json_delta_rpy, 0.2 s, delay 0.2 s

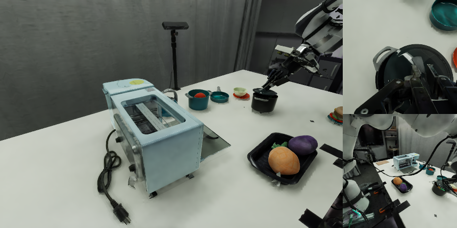R 642 -287 125, 39 51 -77, 77 -63 -2, 15. Camera 272 563 457, 70 -49 -52, -59 -81 -3

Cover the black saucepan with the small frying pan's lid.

{"arm": {"position": {"x": 0.0, "y": -0.1, "z": -5.1}, "grip": 0.00}}
